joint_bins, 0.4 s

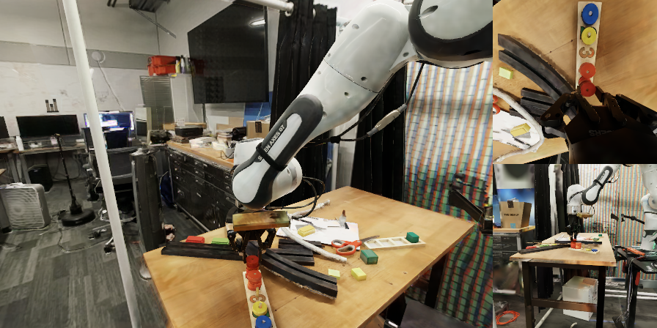R joints 6 18 -3 -127 0 145 40, 554 27 75, -1 0 -100, 60 80 -1, 37. Camera 130 459 508, 69 -68 -24, -70 -71 -2

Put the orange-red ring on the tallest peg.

128 131 128 128 128 130 127 1
